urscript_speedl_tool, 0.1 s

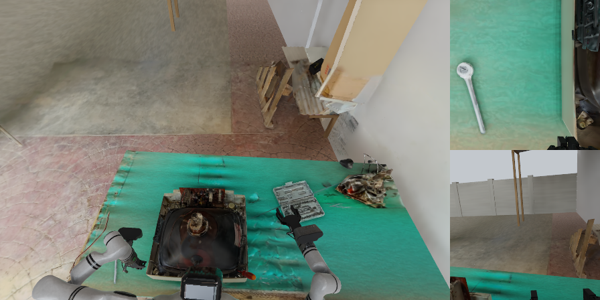R 287 949 466, -21 28 94, 98 3 21, 62. L -377 1161 280, 0 100 0, 100 0 -5, 6. Camera 1310, 1 76 65, 100 -2 0

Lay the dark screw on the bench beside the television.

speedl(in_tool([0.000, 0.000, 0.000, 0.00, 0.00, 0.00]), a=5) # right
rq_move(0) # right
speedl(in_tool([0.013, -0.087, 0.101, -0.02, 0.01, 0.03]), a=5) # left
rq_move(255) # left
